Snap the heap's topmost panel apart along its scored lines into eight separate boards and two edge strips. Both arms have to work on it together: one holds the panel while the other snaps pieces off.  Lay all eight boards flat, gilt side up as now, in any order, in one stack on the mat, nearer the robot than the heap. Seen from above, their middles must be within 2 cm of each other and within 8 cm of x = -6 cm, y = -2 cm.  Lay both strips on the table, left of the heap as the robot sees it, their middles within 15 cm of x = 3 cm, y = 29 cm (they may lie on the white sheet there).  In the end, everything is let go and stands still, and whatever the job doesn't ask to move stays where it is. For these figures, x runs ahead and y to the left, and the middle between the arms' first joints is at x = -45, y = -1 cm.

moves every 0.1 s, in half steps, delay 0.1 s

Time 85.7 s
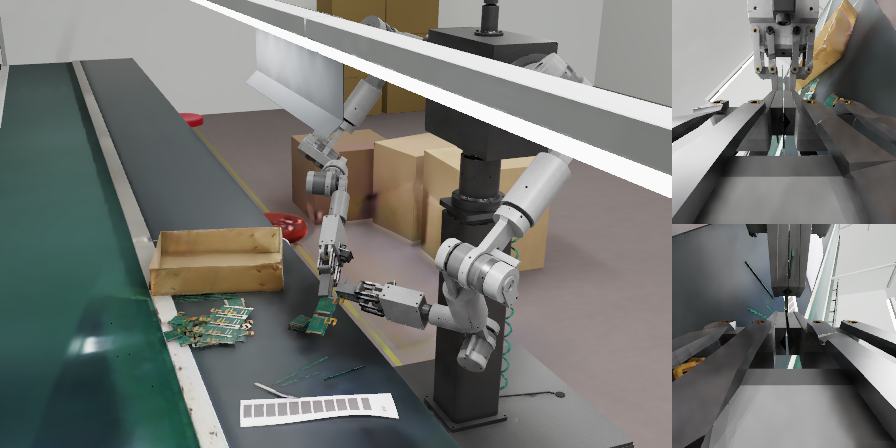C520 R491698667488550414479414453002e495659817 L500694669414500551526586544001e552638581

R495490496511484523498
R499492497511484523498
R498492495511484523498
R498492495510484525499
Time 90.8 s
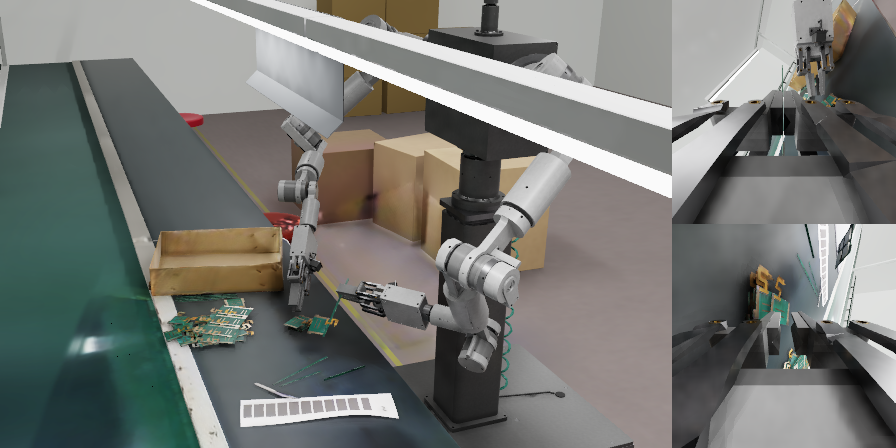C520 R472716692489558419476419446012e482651838 L500694669414500551526586544001e552638581

hold
hold
R503500510
R507500517
R511500517
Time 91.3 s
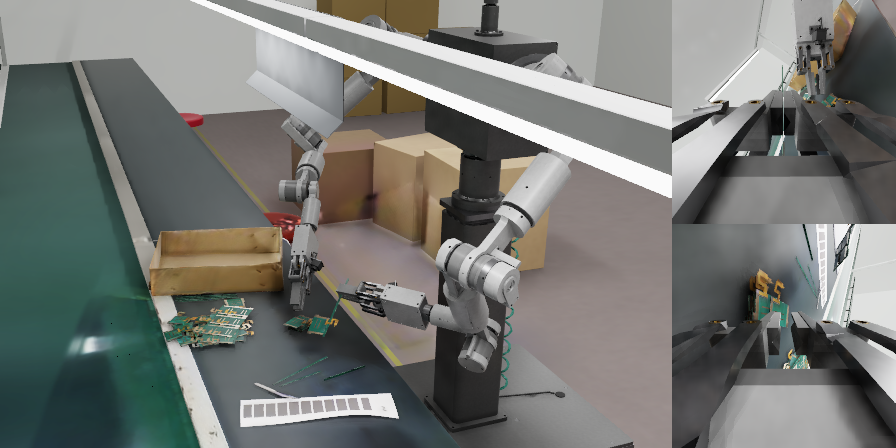C520 R474716693489557419477419446012e482651839 L500694669414500551526586544001e552638581

R509502516
R506500508
R506470513500500500508
R510440520500500500508
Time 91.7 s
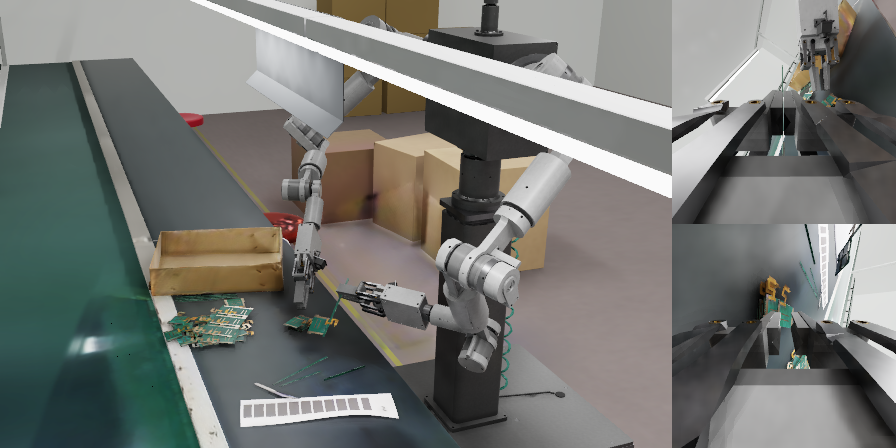C520 R476713696489557419477419446014e483651842 L500694669414500551526586544001e552638581

R503464514500500500506
R499492504
Re510506501
Re510506501
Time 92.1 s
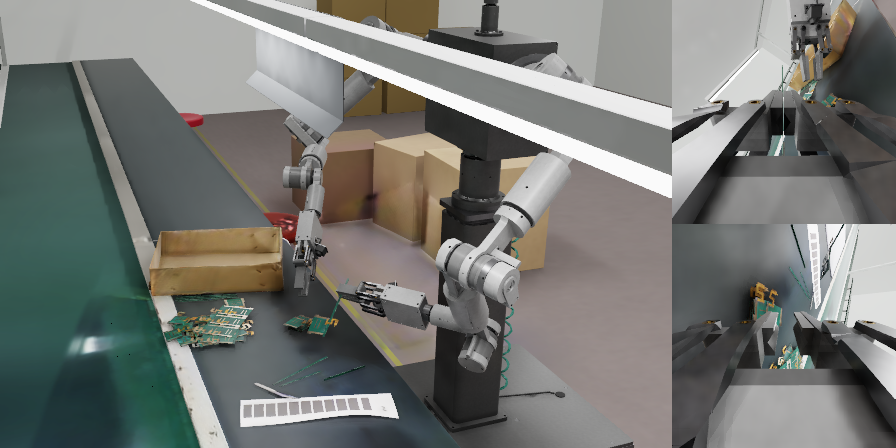C520 R475709698489557419477419446018e483651845 L500694669414500551526586544001e552638581

hold
hold
R503502497e501502498
R510502483499496497500e501504485
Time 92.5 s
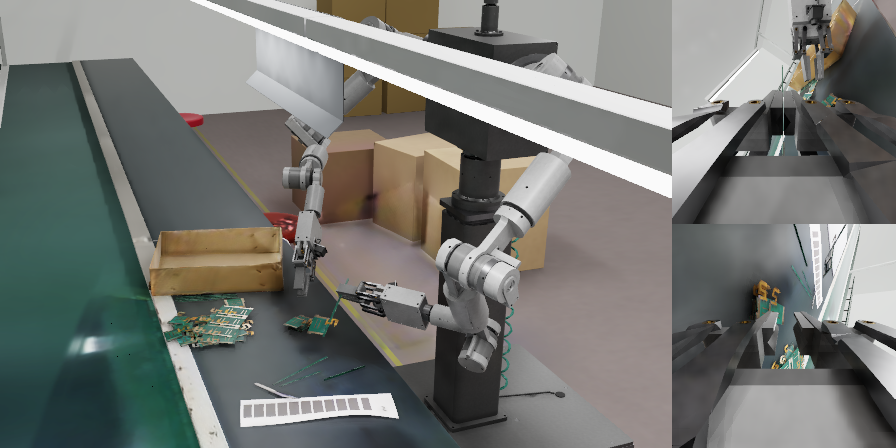C520 R476709698489557419477419446018e484651844 L500694669414500551526586544001e552638581

R521502465498492493500e499508472
R529500449495490490500e500510460
R533496437493488489500e501510449
R532488429491488488500e502510441
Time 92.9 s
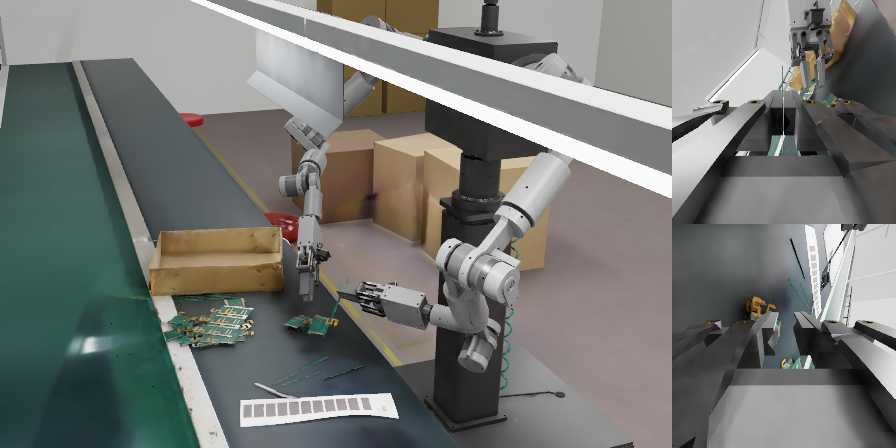C520 R482709686500555416476419447018e484653835 L500694669414500551526586544001e552638581

R530482422490488488500e501508437
R524478420489490490500e502506435
R518474426488492492500e504504440
R514474431488494492500e505504444
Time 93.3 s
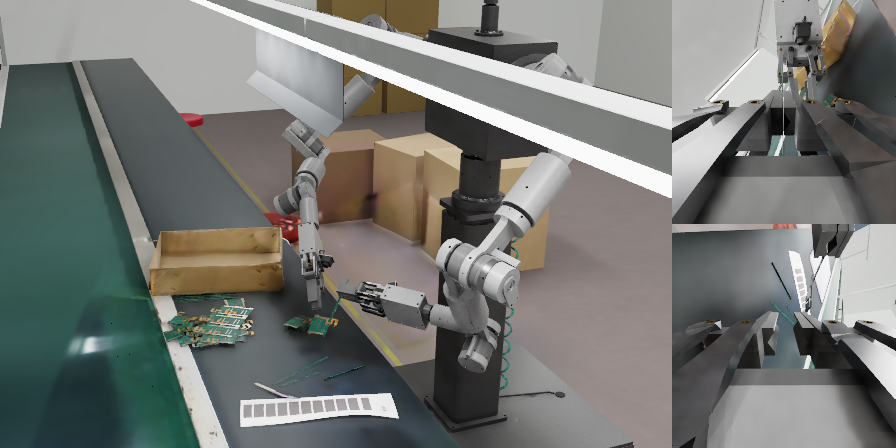C520 R486706672509549413476416451018e484654824 L500694669414500551526586544001e552638581

R508478443489498494500e506502453
R503482456493500495500e504500465
R501488475e504500478
R501494490e503500492
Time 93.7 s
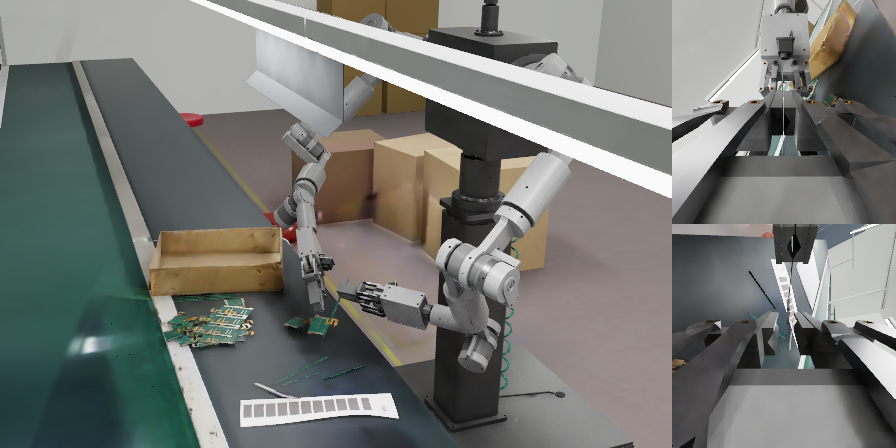C520 R487702663511544411474415455018e485654816 L500694669414500551526586544001e552638581

hold
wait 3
R506504489498498499500
R507510479499496497500
R507512479
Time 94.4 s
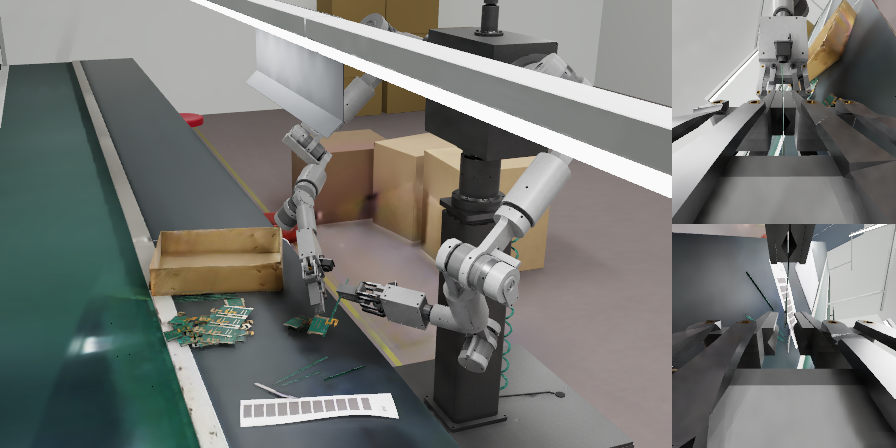C520 R487703660513543411474415455018e486655813 L500694669414500551526586544001e552638581

R508510477
R507510475
R504510476
R504508478
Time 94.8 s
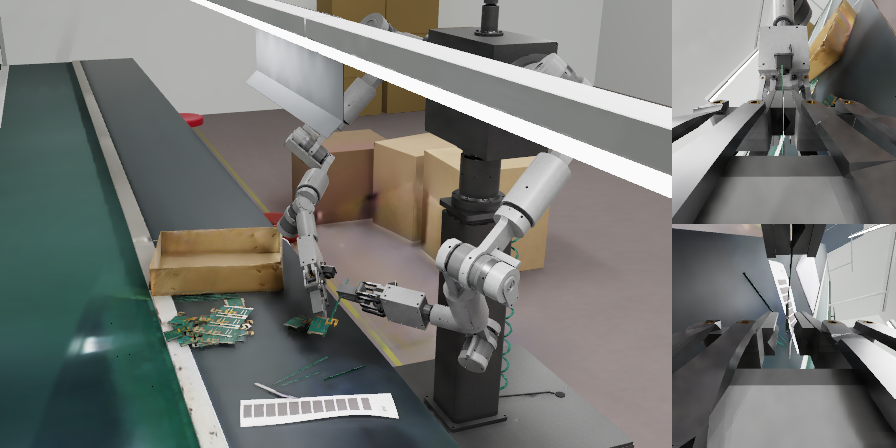C520 R489705655513543411473415455018e488655808 L500694669414500551526586544001e552638581

R502504488498500499482e515506486
R501500496498500499482e510504495
R500500500500500500491
hold
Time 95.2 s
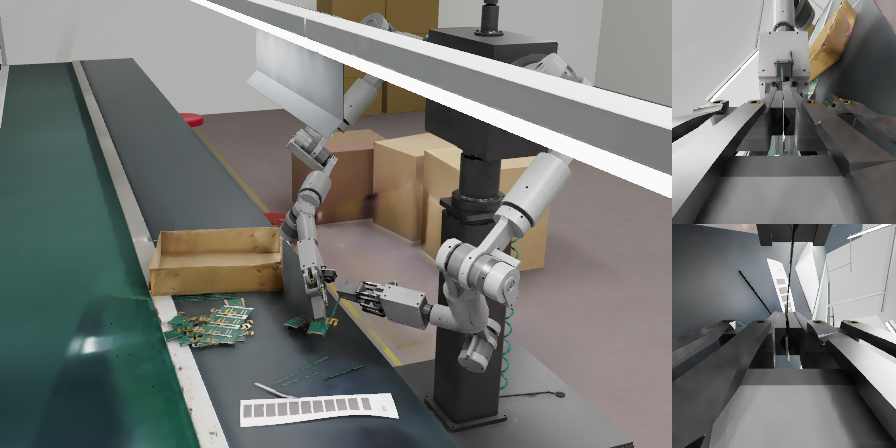C520 R489706654513543411474414455002e488655806 L500694669414499551526586544001e552638581

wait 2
R498498499505492510498
R498496499510486520498
R494494498510484525498
R494494498510484525498
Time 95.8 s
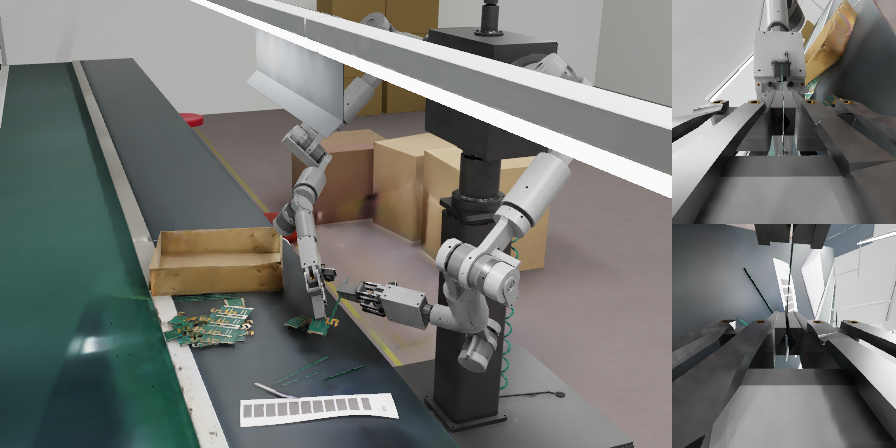C520 R489705653515550415489415448002e483651803 L500694669414499551526585545001e552638581

R495492496509484522498e483482477
R497494497510484525498e492486476
R499494496510484525498
R495496496510484525498
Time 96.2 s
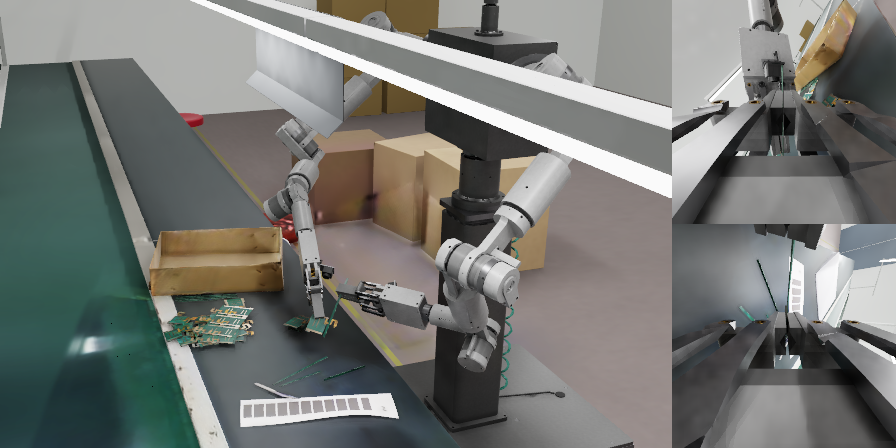C520 R488705653515559420509419442002e479648799 L500695669414500552527586544001e552638581

R494488506506492513498
R488480515e499504515
R490470522e500508523
R490466528
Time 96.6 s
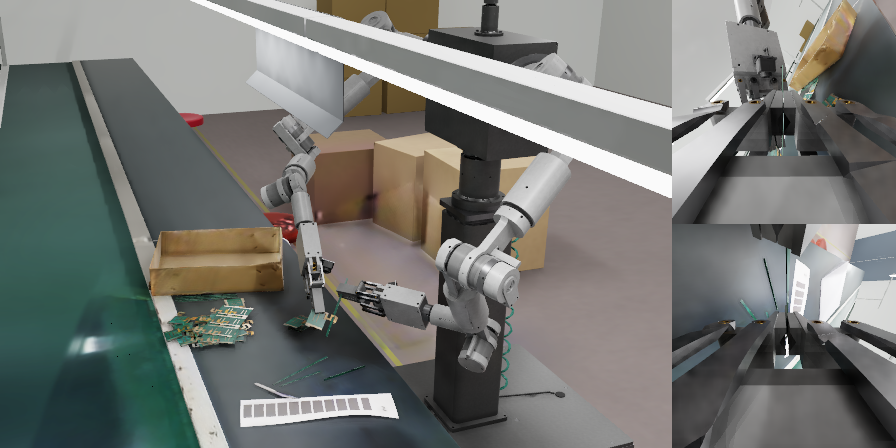C520 R488700655516562423516421440002e477645798 L500694669414499551526586544001e552638581

R492482516
R495496502
R500500500
hold
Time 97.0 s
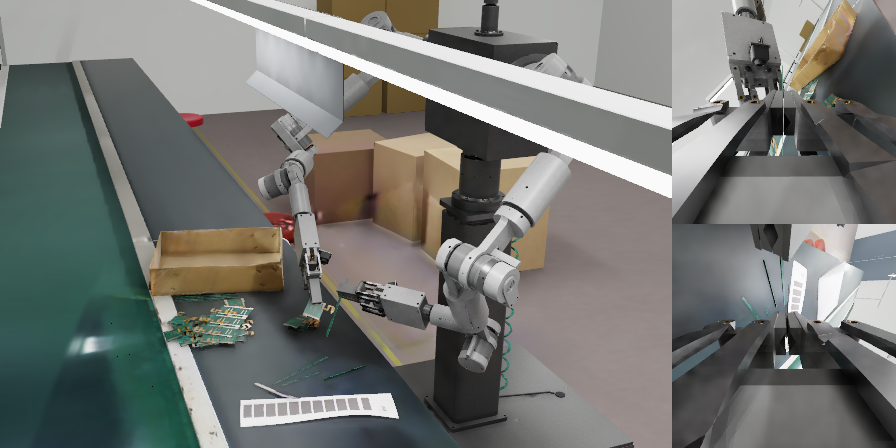C520 R486697657515561423515421441002e477647804 L500694669414499551526586544001e552638581

hold
R497508514499502496498e505508515
R492528546498508482498e518526551
R478550586497516467498e535542593
R463562616494524462498e551548620
R454564630494528464498e557540626
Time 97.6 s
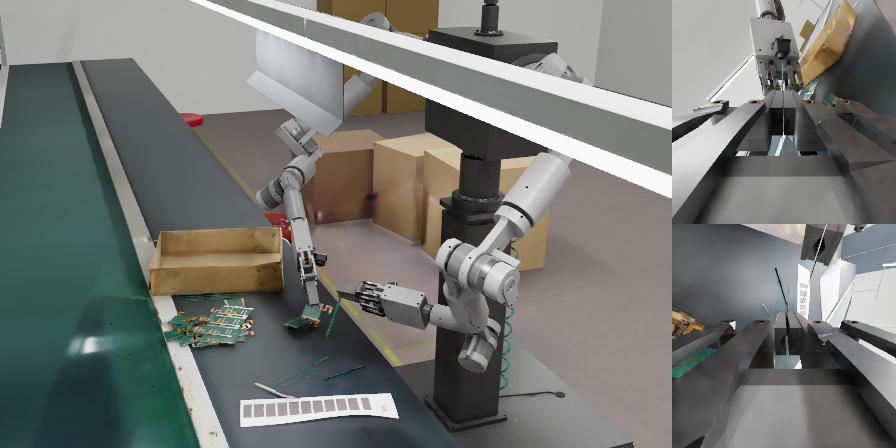C520 R482706673519556419494418443002e482652817 L500694669414499551526586544001e552638581

R453554619495526473498e550524609
R467538582498518482498e535512570
R488516534500506494498e514504526
R498502506
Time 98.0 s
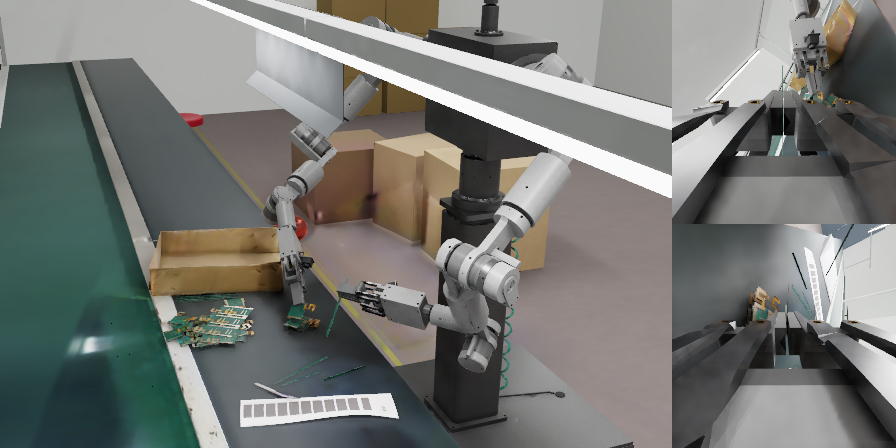C520 R475715691515552416475420446002e490656834 L500694669414499551526586544001e552638581

hold
hold
hold
R500508500
R500516500
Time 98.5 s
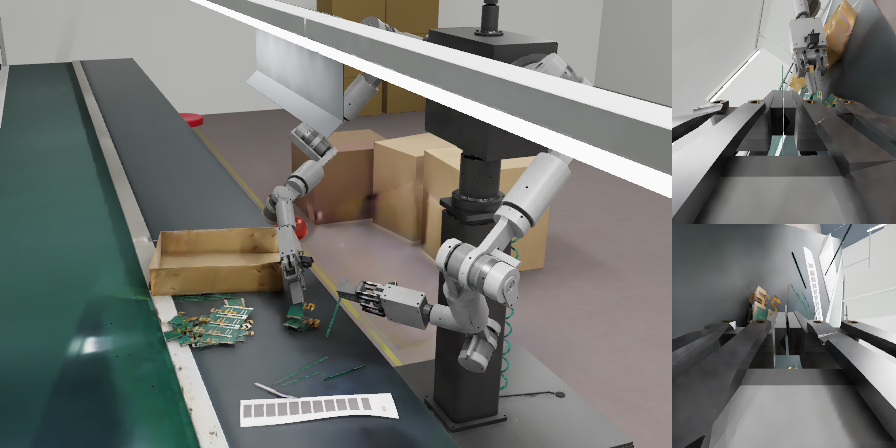C520 R475715691515552416476419446002e490656834 L500694669414499551526586544001e552638581

R500510500501500498514
R500502500501500498512
R499500502500500500510
hold
